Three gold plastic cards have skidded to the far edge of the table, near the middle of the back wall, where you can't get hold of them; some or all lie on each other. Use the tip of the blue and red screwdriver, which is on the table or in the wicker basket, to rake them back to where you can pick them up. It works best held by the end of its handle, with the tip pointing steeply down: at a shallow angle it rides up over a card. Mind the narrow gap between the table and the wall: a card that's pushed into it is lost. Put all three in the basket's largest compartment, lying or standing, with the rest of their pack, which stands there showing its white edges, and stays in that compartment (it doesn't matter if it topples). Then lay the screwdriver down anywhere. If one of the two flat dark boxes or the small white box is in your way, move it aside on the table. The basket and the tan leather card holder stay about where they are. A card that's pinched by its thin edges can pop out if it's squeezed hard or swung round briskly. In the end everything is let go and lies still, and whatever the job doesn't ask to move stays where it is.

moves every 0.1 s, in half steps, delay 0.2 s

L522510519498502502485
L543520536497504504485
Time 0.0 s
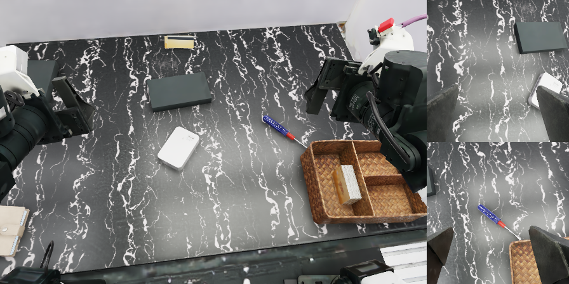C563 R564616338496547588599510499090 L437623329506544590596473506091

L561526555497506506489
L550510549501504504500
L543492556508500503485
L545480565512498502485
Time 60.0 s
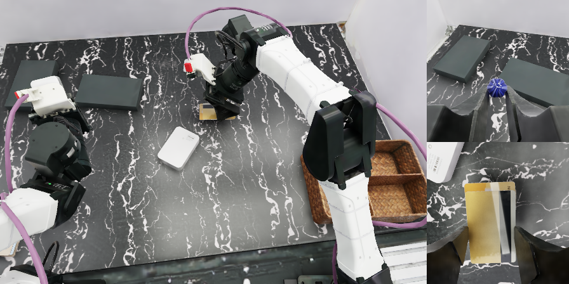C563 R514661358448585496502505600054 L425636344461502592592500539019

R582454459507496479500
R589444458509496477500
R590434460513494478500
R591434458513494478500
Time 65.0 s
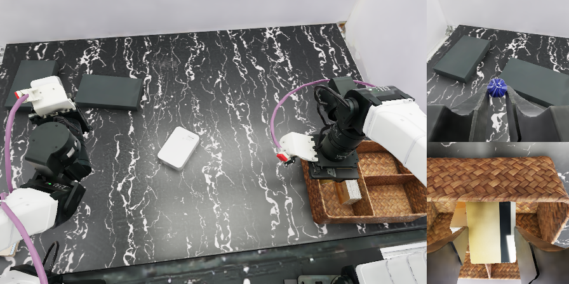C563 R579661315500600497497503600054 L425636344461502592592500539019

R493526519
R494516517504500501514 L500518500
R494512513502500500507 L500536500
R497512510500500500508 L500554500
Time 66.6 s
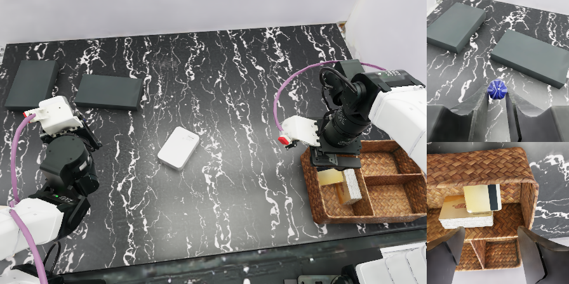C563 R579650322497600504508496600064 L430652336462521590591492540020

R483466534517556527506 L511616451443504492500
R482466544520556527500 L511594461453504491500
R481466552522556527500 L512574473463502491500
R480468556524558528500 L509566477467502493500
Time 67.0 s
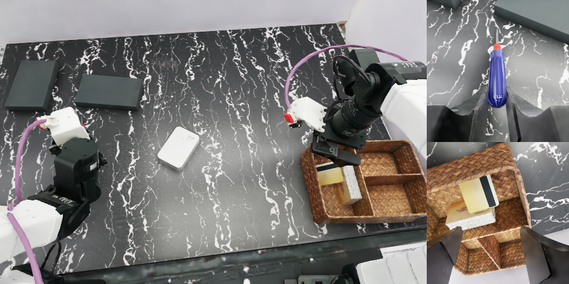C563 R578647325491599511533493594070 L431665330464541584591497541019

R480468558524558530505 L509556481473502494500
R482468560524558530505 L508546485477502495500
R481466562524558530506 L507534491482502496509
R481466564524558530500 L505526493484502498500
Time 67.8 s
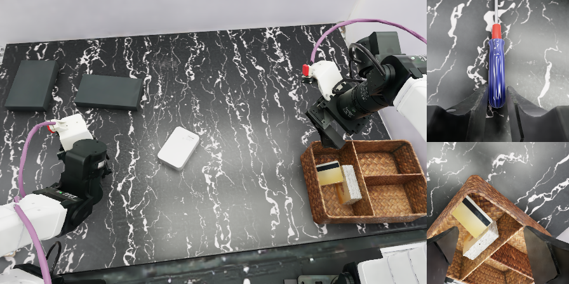C563 R576644335485593532577490564079 L433672327467552579592498539035

R486458569528558528500 L500484498496500499509
R489458567527554526500 L501462496
R492460557525544522500 L503452494
R497462552522538515500 L503446494
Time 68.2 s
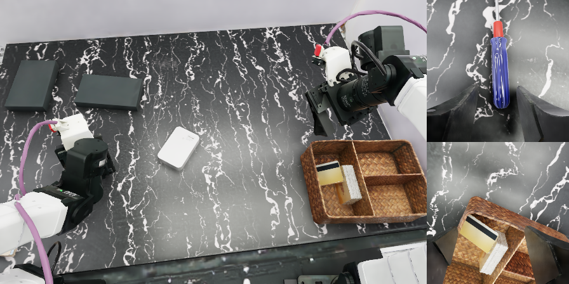C563 R574643340485589543590495543079 L433671327468554577592499539046

R499464548520530513500 L501458490
R500466542519526511500 L500470486
R498466540519522509500 L500472488
R501468538519520509500 L499474490
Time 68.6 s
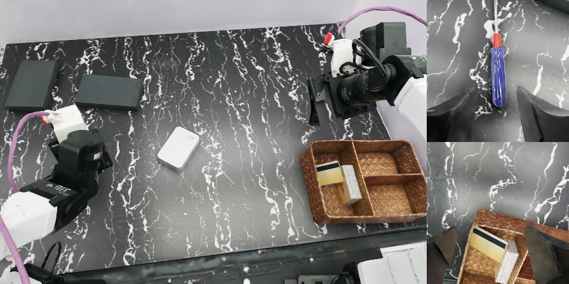C563 R573642343486587547595498532079 L433664327468554578592498539046

R501468538517516506500 L501474492
R499470536517516506500 L501474492
R499470534517514506500 L503472494
R499470534517514506500 L503472494
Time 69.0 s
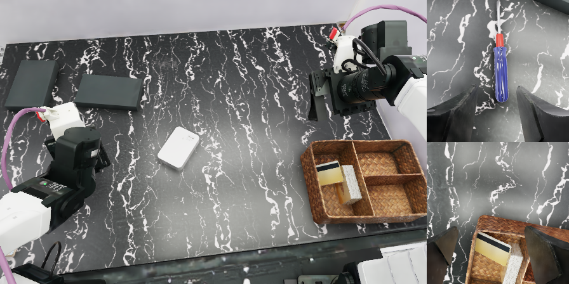C563 R573641344488586550597499525079 L433662326467555577592499540046

R500472530516510504500 L505478497
R500472528514508504500 L502484498
R500474526514506502500 L502488498
R498474526514506502500 L502488500
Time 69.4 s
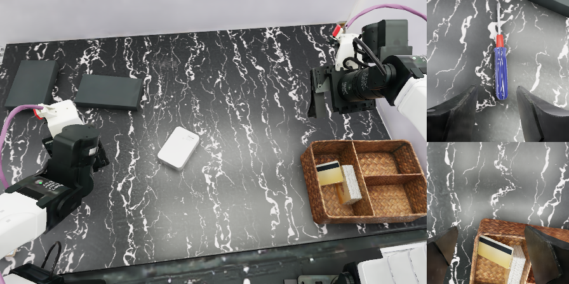C563 R573641346489585552598500521079 L433660325468556577592499539046

R499474524512504502500 L502486500
R500478518510502501500 L502486500
R500482514508500501500 L502486502
R499492506 L498488502
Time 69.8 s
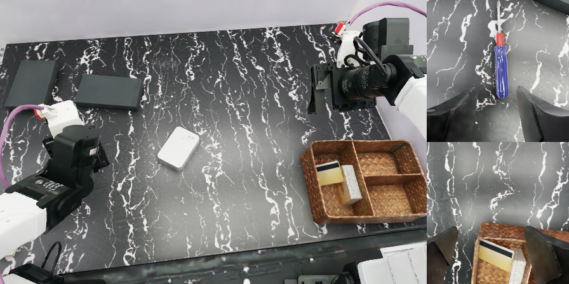C563 R573639348489583555598500519079 L433660325468556577592499539046

L498492502
L496498499
hold
hold
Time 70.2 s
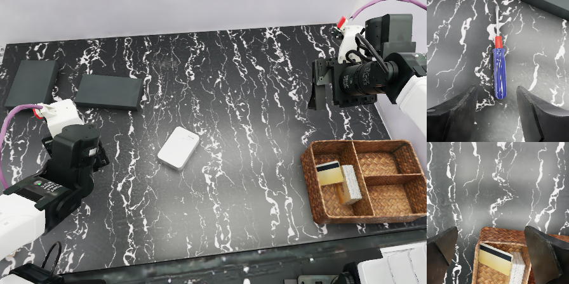C563 R573638349489582557598500519079 L433658325467554578592499539046

hold
hold
hold
hold
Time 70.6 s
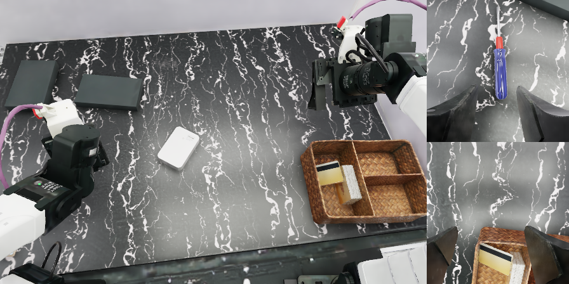C563 R573638349489582557598500519079 L433658325467554577592499540046

hold
hold
hold
hold
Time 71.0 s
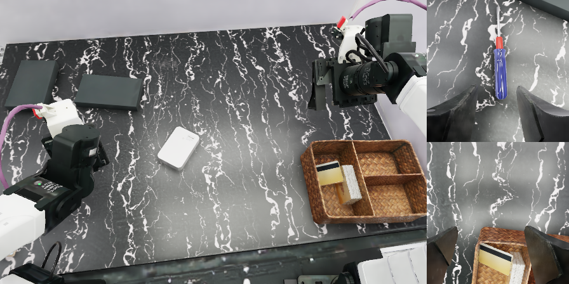C563 R573638349489582557598500519079 L433658325467554578592499540046

hold
hold
hold
hold
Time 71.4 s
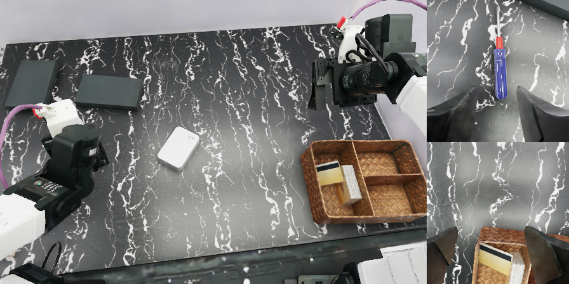C563 R573638349489582557598500519079 L433658325467554578592499540046

done
